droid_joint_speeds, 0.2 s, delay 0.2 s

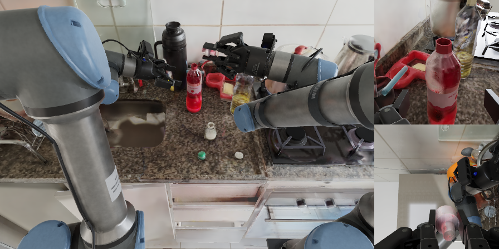R joints -67 -102 -128 50 135 89, 465 -46 391, 37 93 0, 0 0 -100, 28. L joints -78 -111 -114 -36 25 79, 607 48 193, 24 -88 -42, -96 -27 1, 87. Camera -114 1 758, 65 1 -76, 1 -100 -1

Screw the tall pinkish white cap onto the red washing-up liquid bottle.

[0.00, 0.00, 0.00, 0.00, 0.00, 0.00, 1.00, -0.01, -0.23, -0.16, 0.88, -0.03, -0.54, 0.00]
